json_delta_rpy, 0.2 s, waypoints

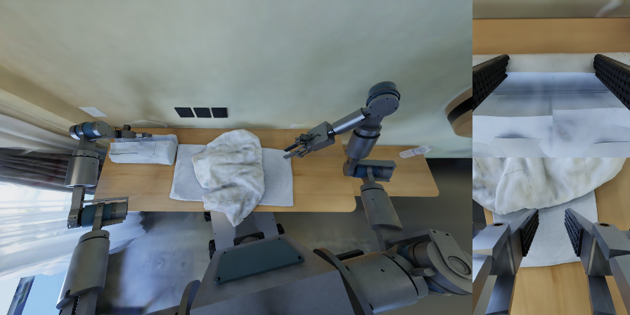R 403 -270 238, 2 42 -91, 90 -41 -17, 32. L 749 508 83, 40 -9 -91, -23 -97 0, 92. Camera 246 20 874, 28 -6 -96, -21 -98 0

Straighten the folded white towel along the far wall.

{"right": {"position": {"x": 0.1, "y": 0.1, "z": -0.1}, "rotation": {"roll": 0.5, "pitch": 0.2, "yaw": -0.7}, "grip": 0.35}, "left": {"position": {"x": -0.1, "y": 0.0, "z": -1.2}, "rotation": {"roll": 0.6, "pitch": 0.2, "yaw": -0.1}, "grip": 1.00}}
